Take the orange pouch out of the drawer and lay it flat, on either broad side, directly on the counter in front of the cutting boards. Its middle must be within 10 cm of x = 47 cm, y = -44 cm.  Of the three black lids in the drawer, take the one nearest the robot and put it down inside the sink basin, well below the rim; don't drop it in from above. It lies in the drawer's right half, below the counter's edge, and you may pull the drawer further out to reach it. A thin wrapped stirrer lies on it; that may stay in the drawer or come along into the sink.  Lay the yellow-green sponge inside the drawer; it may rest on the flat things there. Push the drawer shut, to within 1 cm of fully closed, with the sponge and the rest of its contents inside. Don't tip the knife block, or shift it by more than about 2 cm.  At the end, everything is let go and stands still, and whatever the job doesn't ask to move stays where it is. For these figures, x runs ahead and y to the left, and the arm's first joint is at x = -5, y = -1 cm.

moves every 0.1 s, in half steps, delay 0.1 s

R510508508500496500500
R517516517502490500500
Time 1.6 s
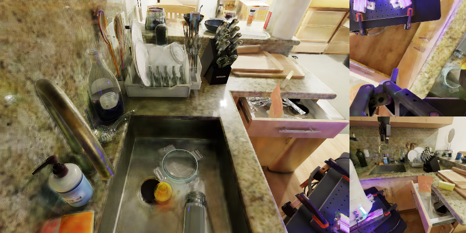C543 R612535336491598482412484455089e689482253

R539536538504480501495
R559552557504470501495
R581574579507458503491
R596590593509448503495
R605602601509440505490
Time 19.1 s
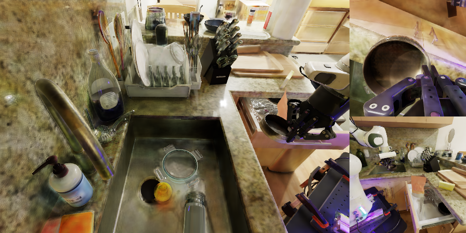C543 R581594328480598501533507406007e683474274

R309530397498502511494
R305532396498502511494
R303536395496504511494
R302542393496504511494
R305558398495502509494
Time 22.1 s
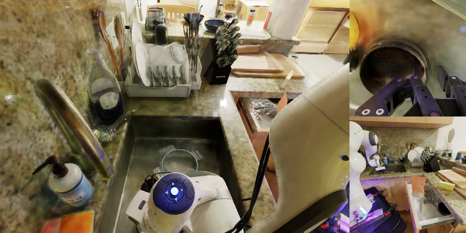C543 R489660283487599501532505405031e588523293

R498496498
R498496500
hold
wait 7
R504484499498500502500
R506470501499500504500
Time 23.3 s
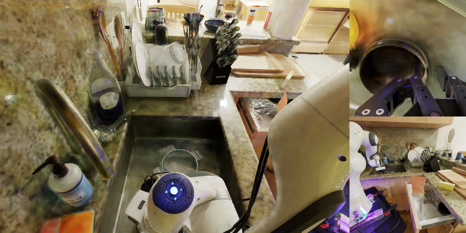C543 R488660283486599501532505405031e589523292

R514436502500500510500
R521406504501500516500
R540370507501500518500
R556348508501502518500
R581330510500502514500
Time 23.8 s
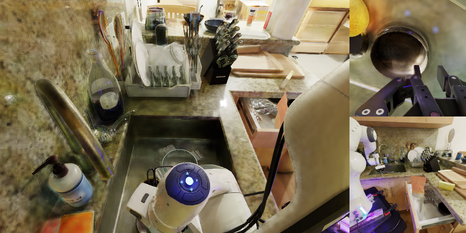C543 R487649284476597500532508406031e593514292

R602320513500502510500
R621318517499506506500
R631318520499506504500
R644332536497512505500
R655348552498518502500
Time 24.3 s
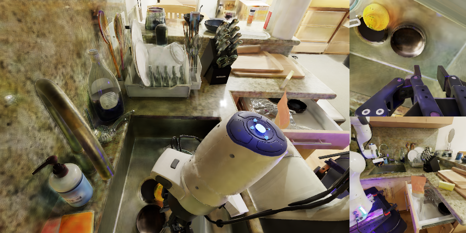C543 R498617287467595500528510405031e613490292

R669378584496530499500
R675404605495540497500
R676438625493552493500
R674460636492558491500
R669478643490564492505
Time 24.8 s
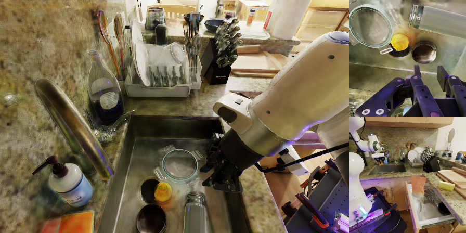C543 R523597305466594504504506400031e640475289

R663484644488568492505
R657488641488570492506
R652486638486570492500
R648486636487572494500
R646484637487572494500
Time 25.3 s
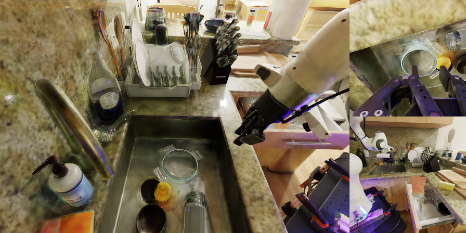C543 R551596336472595511463499407037e656471287

R644486637487572494500
R642486637487572494500
R640486638484572493506
R638486638484572493506
R635486643484570493506
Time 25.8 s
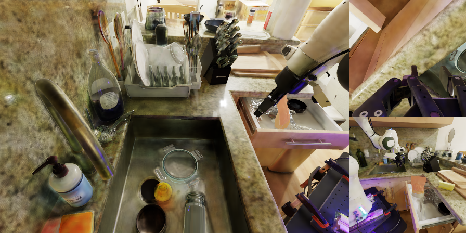C543 R578595364478597514426493434041e663471287

R632484647486570492500
R628488652486570490500
R627494656484570489500
R627498658484572489500
R626500663484572489500
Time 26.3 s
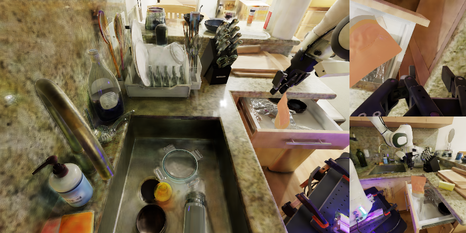C543 R604592391484598514404489473045e663471292

R628502664483572487505
R627504667481570487505
R627504667481570487506
R625504667480570489500
R615506658480568491500
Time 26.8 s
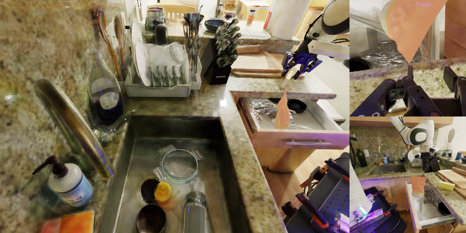C543 R630591420493599511402491518051e658474308

R606508650481564493500
R591508634483558493500
R578510622484552493500
R560510599485542495500
R547510581487534494500
